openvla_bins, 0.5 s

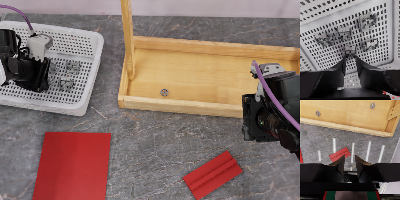R 240 63 724, -3 -11 99, 100 -8 3, 36. L -331 -50 948, 22 -3 97, 92 35 -20, 31. Camera 841, 0 -47 -88

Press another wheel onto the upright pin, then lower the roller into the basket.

128 128 128 128 128 128 109 128 126 124 128 128 128 163
